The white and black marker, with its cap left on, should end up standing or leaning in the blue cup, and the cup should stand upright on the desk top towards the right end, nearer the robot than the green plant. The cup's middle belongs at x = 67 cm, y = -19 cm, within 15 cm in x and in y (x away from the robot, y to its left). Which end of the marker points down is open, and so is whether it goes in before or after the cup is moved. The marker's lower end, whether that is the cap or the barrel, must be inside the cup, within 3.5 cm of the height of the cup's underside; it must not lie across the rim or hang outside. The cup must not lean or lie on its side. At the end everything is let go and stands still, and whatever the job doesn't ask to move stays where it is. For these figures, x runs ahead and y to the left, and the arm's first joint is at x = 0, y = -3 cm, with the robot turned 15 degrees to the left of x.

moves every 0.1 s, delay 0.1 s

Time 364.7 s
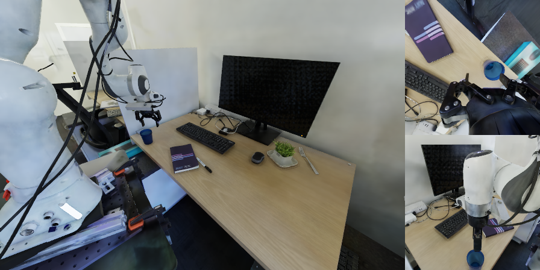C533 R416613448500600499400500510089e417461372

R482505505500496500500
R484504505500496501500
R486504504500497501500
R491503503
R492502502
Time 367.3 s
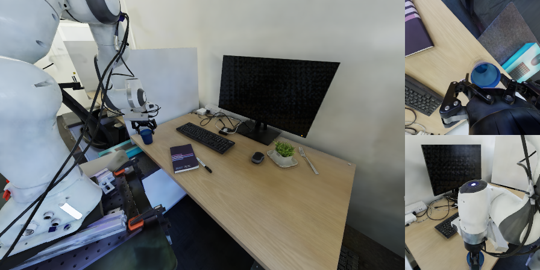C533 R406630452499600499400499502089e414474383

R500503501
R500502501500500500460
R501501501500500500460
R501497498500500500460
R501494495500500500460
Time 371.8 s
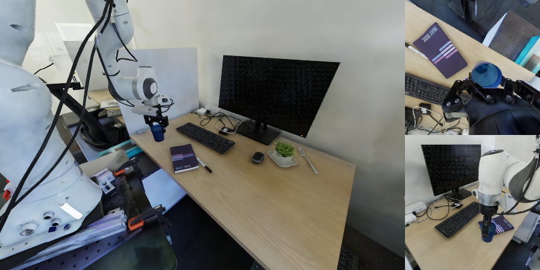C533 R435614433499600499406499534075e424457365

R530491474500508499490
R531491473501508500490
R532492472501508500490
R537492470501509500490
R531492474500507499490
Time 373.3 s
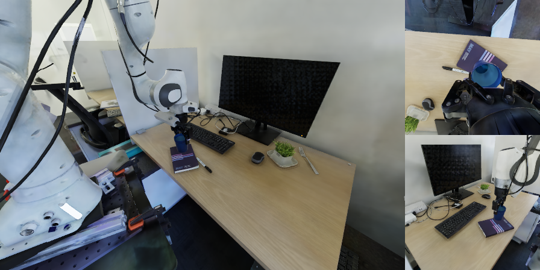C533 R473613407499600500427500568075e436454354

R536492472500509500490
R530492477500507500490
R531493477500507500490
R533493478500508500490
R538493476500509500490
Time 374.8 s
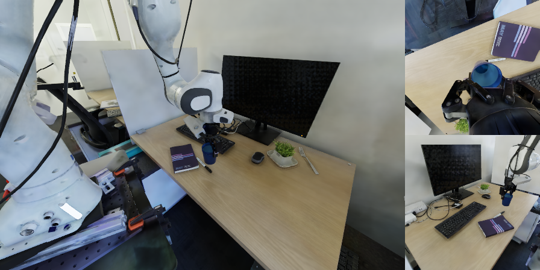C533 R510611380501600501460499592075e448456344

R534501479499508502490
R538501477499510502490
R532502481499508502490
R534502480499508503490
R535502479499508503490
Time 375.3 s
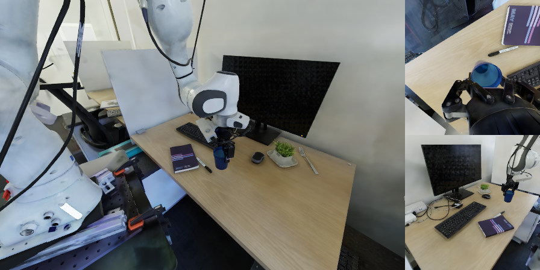C533 R522611372502600501472499596075e452458341

R539502477499510503490
R533502481499508502490
R534502480499508502490
R535502480499509502490
R539502478499511502490
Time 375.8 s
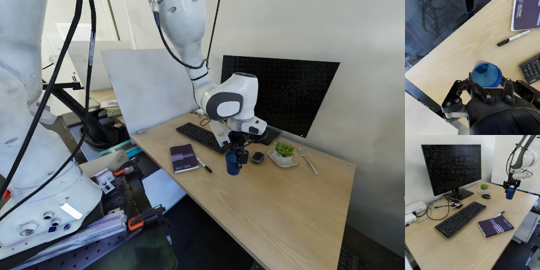C533 R534611364501600501484499599075e457462339

R533502482499509502490
R534502481499510503490
R535503480500511503490
R540502477500512502490
R533503481499510502490
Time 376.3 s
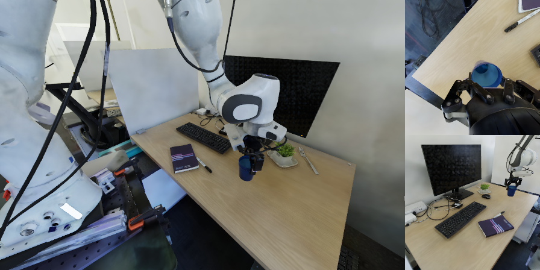C533 R547611355501600501497499600075e462466337

R534503480499510502490
R536503481499511503490
R540503479499512503490
R534503482499510502490
R534510482500510502490
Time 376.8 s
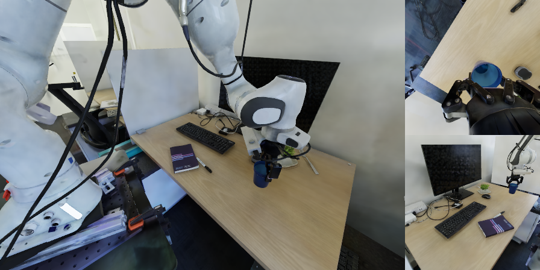C533 R560611346501600501510499600075e467472335

R534516482500511502490
R536521480499511502490
R530518484499509502490
R522524490499506502490
R514526497499504503490
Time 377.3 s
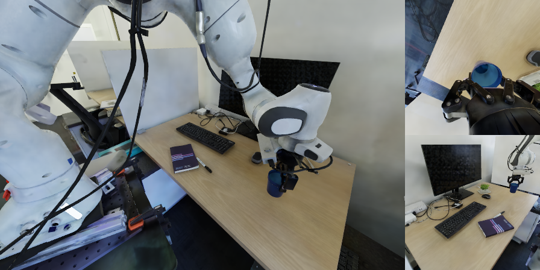C533 R570616339502600501521499598075e473481333

R509527500499502503490
R507525501
R506519500
R505515500
R504512500
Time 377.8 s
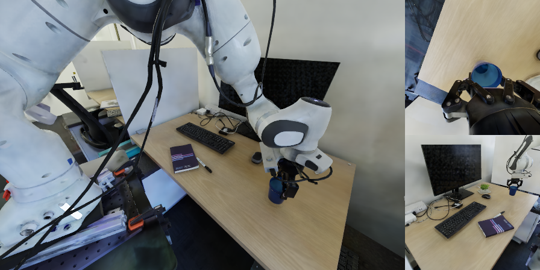C533 R572624339500600500522500598075e476488333

R503511501
R503511501
R503511501
R503511501
R503509501
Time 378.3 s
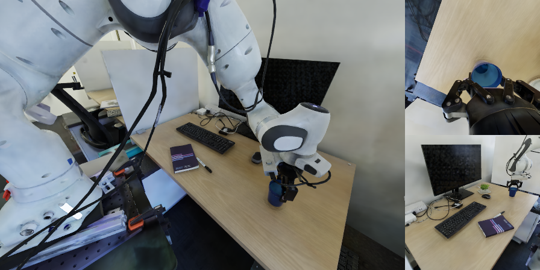C533 R572628338500600500522500598075e477491333

R503506502
R503503502
R503502502
R503501502
R502502502
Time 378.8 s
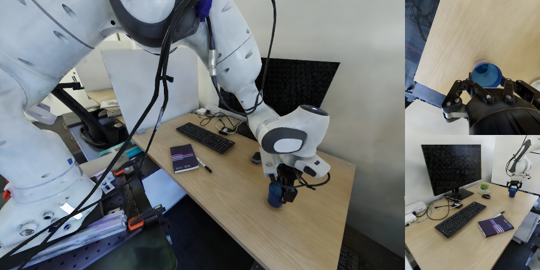C533 R572629338500600500522500598075e478492333

R501502501
hold
hold
hold
hold
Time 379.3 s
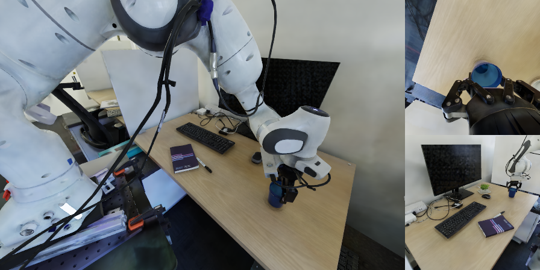C533 R573630339499600500523500597075e478493333

hold
hold
R499499500500500500515
R500499499500500500514
R500499499500500500515
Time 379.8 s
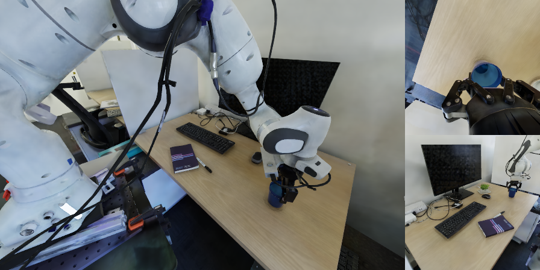C533 R573630339499600500523500597080e478493333

R500498499500500500508
R500484500
R499469500
R490451505501503501500
R480438510502506503500
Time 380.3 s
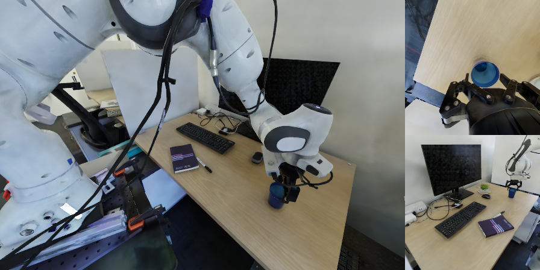C533 R574625339500600501523499597089e477490333

R464449516502509505490
R452466521503511506490
R444484525503512507492
R453495518503509505500
R453499517503510505494
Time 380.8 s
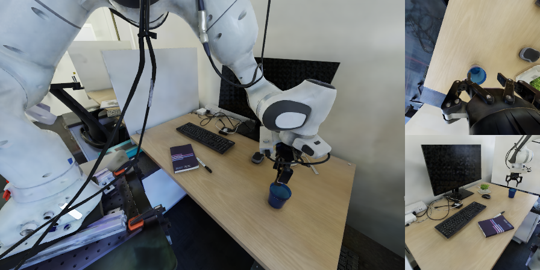C533 R564613347493600506535497594078e472479334

R454498518503511505494
R452498521504513505495
R461496516503510503500
R460495517503510503493
R459496518503511503493
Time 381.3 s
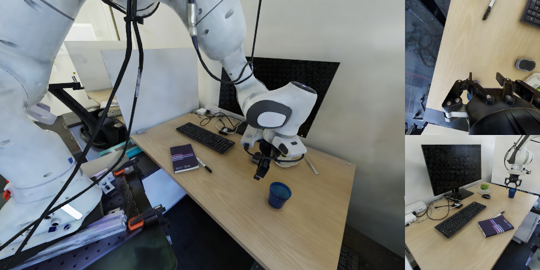C533 R550615355486598512546496588071e469474336

R455497521503513504494
R464497516502510502500
R463497516502511502493
R461497517502512502493
R456497519503513503495
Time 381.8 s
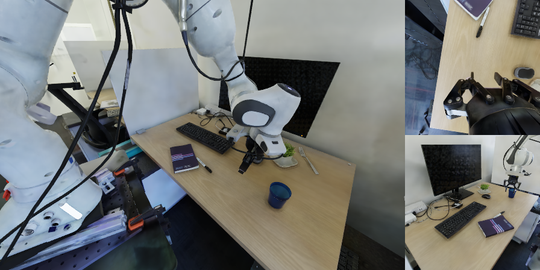C533 R538615364481597518558496581058e466470337

R465496514502510502500
R464496514502511502493
R462497515502512502493
R457498518502514503493
R465497512501511502500
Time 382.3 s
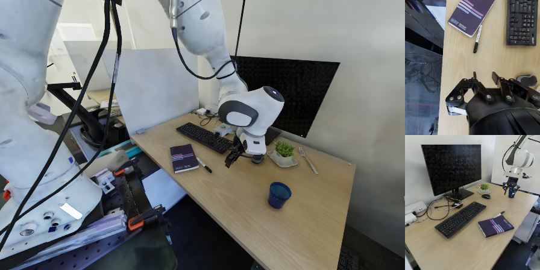C533 R525616372477594526569497573051e463467338

R464500513501511502494
R463502514501512502494
R459505516502513503493
R467503510501510501500
R472512506500509501500
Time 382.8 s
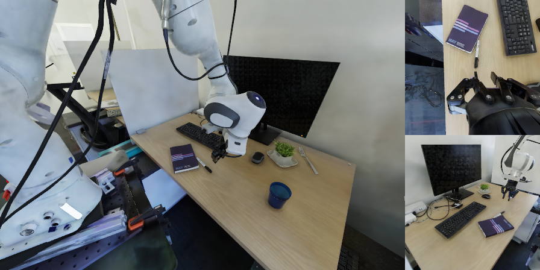C533 R513619381475591533577498563045e461466339

R477518503500509500500
R479524503500508500500
R481527501499507500500
R487521497499504499500
R493520494
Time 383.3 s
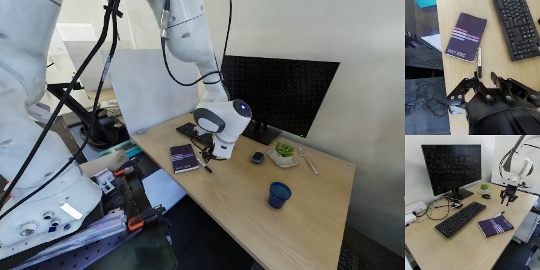C533 R505625385475590536583501556045e462468340

R498518493
R500517492
R502517493
R503517494
R503516495500500497500
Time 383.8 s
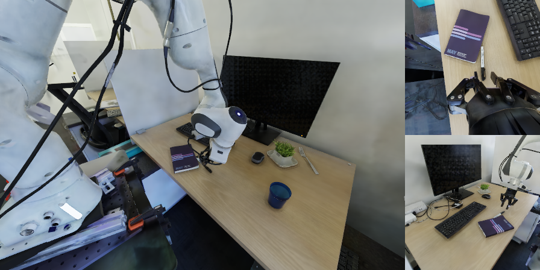C533 R503630385475590536583501555045e465471341

R503516495
R503515495
R504513494
R504510494
R504508494
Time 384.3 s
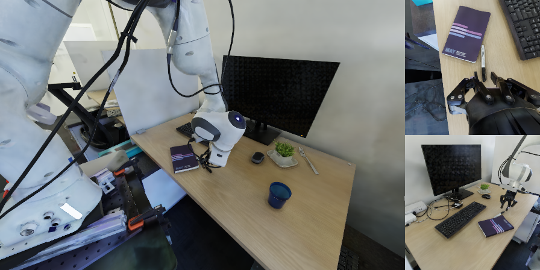C533 R503633385475590536584501555045e466474341

R504506494
R504505494
R504505494
R503505494
R502504494
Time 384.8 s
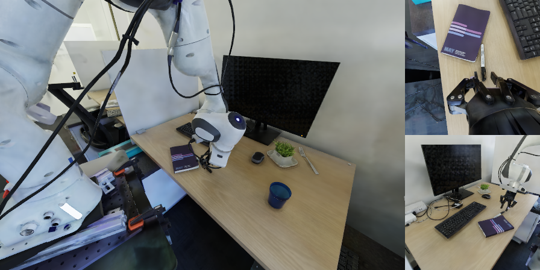C533 R504634385476590536584500555045e467474341

R500503495
R499501497
R499500498
R498499499
R498498499
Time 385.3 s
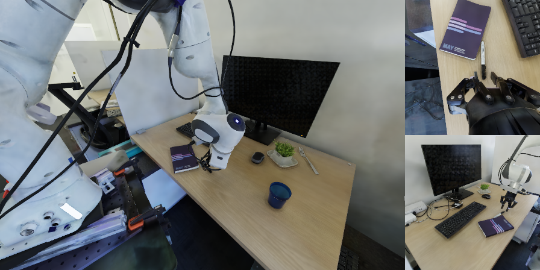C533 R504635384477590536583499555045e467475341

R498498499
R498498499
R499498500
R499498500
R500498500
R500498500
R500498500
R500498500
R500498500
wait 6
R500506504
R500512508
R500517508
R501522506
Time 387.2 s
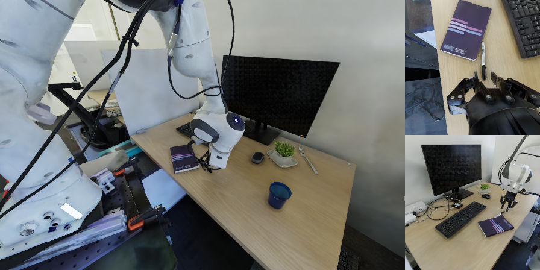C533 R503635385477590536583499556045e467475341

R503525505
R505525504
R507524505
R508522505
R508521505
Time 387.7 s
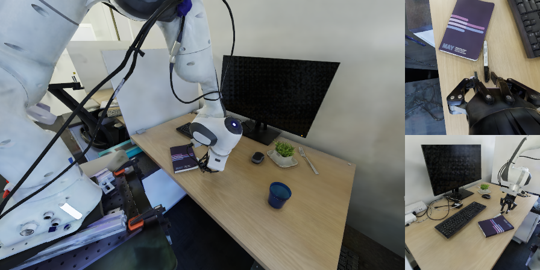C533 R502640385477591535583500555045e469478342

R507520505
R507516505501499500460
R507513505501499500460
R507506505501499500460
R506501504501499500468
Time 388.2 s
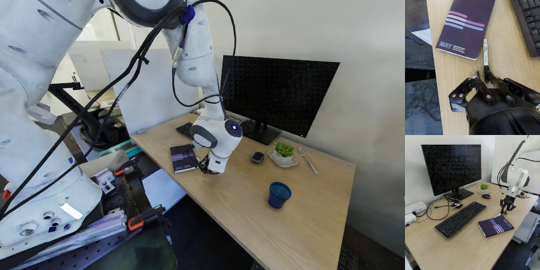C533 R503642385477591535583500555023e470480343

R504502503501499500477
R503502503501499500487
R503502503501499500488
R503502503501499500488
R503502503501499500488
R503502503
R503502503
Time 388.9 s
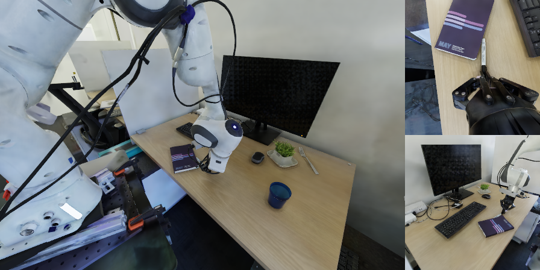C533 R504642385477591535583499555012e470480343

R502503503
R501503502
R500503501
R500504501
R500504500
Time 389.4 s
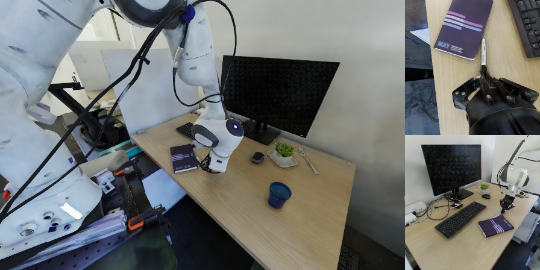C533 R504642386477590536583499556012e470480343

R500503500
R500502499
R500502499
R501487498497500499490
R502471497496500498490
R511451491491500494490
R517432485487500491490
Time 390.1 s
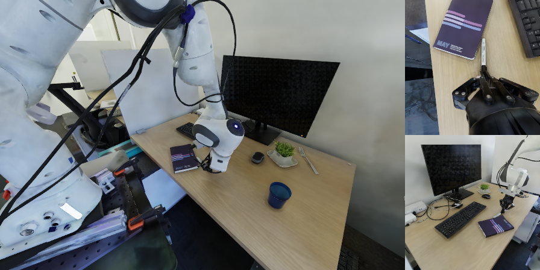C533 R507640386479591534582498557012e467478345

R526426475481500488490
R531426467479500486490
R534434461477500485490
R536441458477500484490
R538447456477501484490
